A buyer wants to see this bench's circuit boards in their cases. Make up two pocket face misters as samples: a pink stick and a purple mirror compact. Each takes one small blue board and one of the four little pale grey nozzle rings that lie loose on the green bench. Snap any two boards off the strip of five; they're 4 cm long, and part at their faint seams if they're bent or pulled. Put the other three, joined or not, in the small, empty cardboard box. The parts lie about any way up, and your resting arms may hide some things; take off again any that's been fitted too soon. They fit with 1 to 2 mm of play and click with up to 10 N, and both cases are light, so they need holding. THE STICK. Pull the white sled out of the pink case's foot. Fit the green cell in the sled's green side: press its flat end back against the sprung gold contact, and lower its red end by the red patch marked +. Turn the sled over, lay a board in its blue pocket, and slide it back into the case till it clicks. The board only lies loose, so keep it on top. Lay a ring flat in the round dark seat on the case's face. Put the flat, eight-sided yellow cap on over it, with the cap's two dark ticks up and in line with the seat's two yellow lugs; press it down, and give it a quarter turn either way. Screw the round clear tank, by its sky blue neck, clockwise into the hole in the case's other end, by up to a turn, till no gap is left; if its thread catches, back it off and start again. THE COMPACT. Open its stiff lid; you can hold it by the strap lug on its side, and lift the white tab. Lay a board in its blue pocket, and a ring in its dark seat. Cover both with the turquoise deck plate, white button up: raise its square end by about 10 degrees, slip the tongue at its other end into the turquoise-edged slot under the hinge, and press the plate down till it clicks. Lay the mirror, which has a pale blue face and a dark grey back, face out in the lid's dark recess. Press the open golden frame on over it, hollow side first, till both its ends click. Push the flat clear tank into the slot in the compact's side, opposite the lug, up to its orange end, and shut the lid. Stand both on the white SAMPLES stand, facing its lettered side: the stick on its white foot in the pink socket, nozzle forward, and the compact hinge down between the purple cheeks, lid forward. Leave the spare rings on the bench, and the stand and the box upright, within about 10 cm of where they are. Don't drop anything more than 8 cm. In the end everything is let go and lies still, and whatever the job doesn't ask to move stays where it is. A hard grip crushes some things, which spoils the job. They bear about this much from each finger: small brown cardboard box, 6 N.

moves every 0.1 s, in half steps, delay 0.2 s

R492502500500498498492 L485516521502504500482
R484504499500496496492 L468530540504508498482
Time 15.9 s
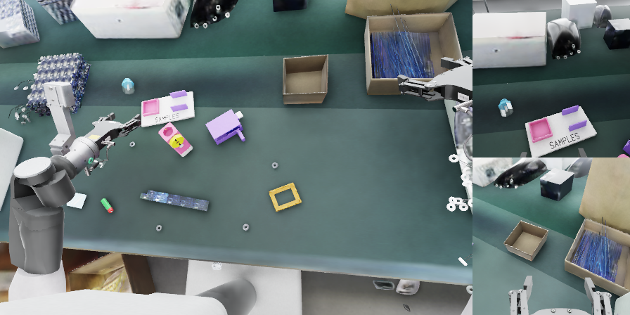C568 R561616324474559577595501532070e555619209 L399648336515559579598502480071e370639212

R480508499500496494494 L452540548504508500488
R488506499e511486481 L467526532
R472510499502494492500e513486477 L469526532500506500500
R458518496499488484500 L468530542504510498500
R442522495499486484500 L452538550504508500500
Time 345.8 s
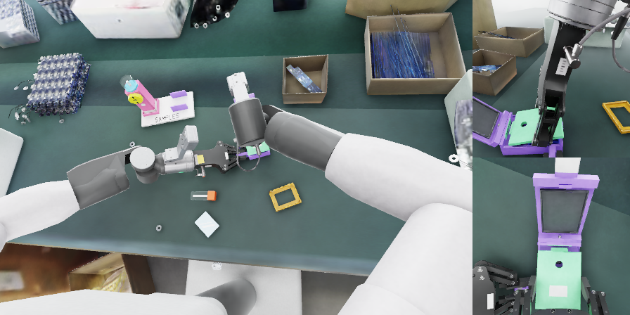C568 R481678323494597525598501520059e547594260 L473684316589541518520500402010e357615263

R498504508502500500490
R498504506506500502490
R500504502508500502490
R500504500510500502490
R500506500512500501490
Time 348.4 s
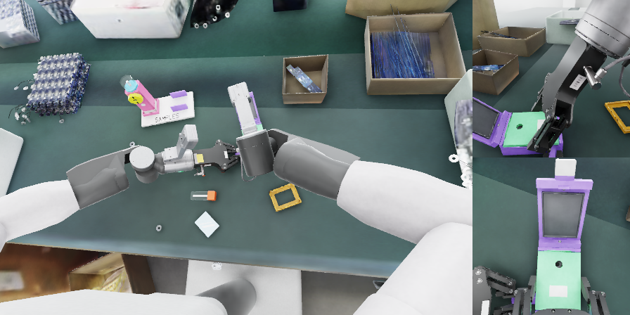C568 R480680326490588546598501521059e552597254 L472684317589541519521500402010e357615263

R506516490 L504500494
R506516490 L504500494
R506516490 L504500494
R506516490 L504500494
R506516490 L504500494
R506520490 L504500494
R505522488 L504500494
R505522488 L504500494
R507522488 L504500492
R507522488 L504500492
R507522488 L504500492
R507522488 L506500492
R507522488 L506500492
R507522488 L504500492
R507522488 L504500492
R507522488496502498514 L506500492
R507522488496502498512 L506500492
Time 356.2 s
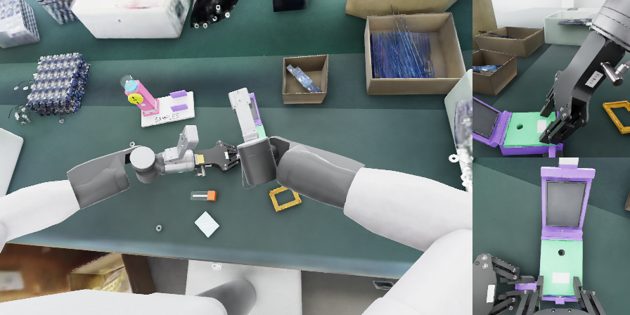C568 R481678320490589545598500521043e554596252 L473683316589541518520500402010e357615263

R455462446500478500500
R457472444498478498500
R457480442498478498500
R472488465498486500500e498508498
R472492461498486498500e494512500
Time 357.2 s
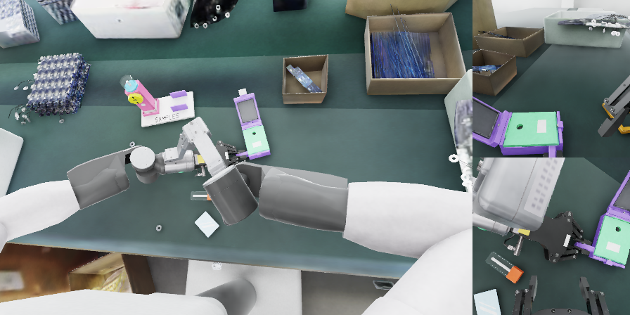C568 R464667297481591537588498548057e553596253 L473683316589541518520500402010e357615263

R459514436488482493500
R459518434488484493500
R461518442490484492500
R474514459492490496500e472486533
R480512467492492496500e474476533
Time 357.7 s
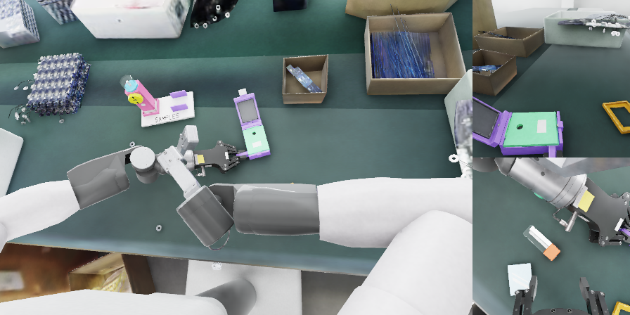C568 R453670280482595525578498562057e546598260 L473683316589541518520500402010e357615263

R487508475496492494500
R483508475496492496500
R485510477496494496500e475482525
R489510481496494496500e475472529
R491504488498494496500
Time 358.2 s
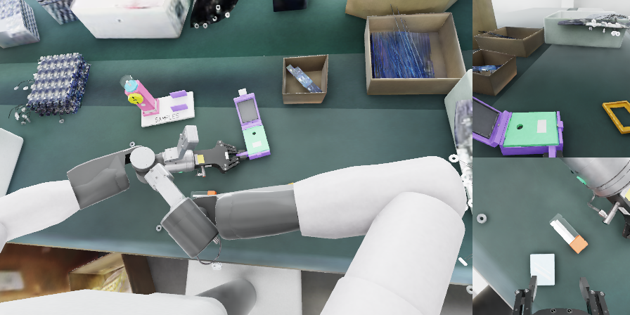C568 R449672273483597519575500566057e540597265 L473684316589541518520500402010e357615263

R494504492
R494504490498498498500
R495506488e483472519
R495506488498496498500e481466523
R498502494
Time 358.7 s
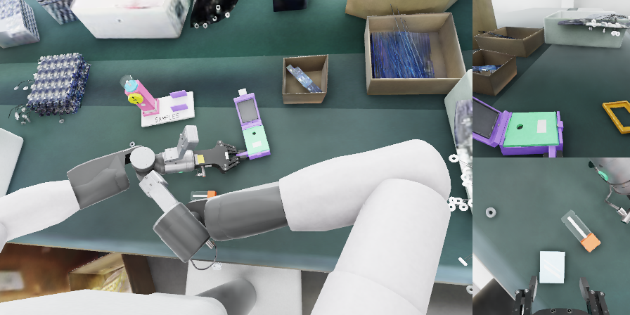C568 R447673269485598516573500568057e535594269 L473684316589541518520500402010e357615263

R498502496
Re496492504
Re496492504
hold
hold
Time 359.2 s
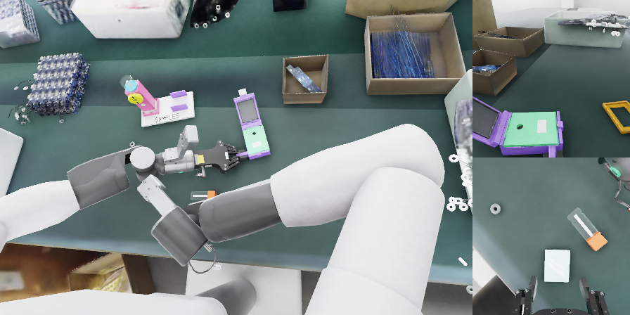C568 R447674268485598516572500570057e533590272 L473684316589541518520500402010e357615263

hold
R500506500
R498510500
R498512502
R498510500e490484510
R500512500e489480511
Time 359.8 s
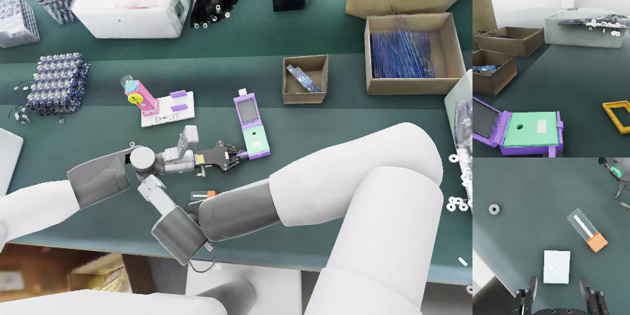C568 R446675268485598515572500570057e532589272 L473684316589541518520500402010e357615263

R500510506
R500512506
R498512504
R498514502
R498514502e490492506
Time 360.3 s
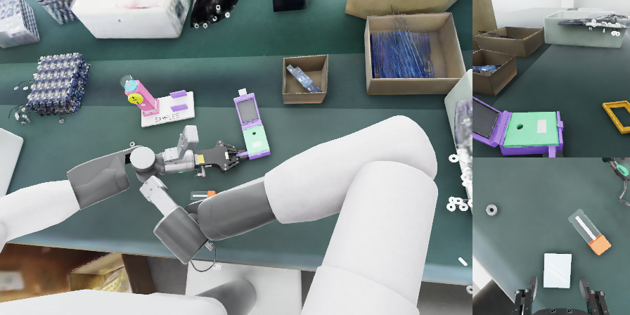C568 R446678268485598515572500570057e530587274 L473684316589541518520500402010e357615263

R498514502e490488508
R500510504
R500510504500500500500
R498512504
R500514502
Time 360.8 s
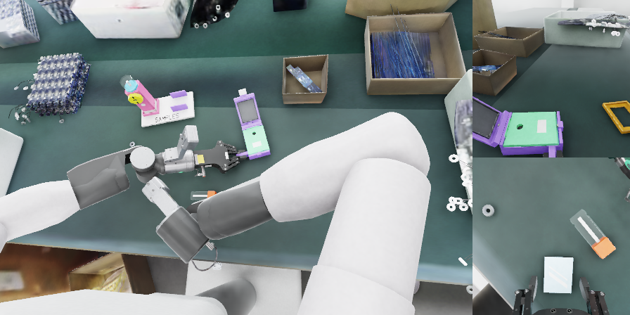C568 R445681269485598515572500570057e528587275 L473684316589541518520500402010e357615263

R500514500
R498512500
R498510500e490496504
R498510500e490494504
R500510504
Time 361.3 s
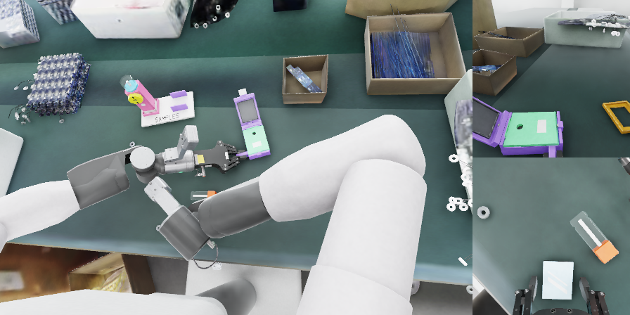C568 R445683269485598515572500570057e528588275 L473684316589541518520500402010e357615263

R500506504
hold
hold
hold
R500502500500500500472
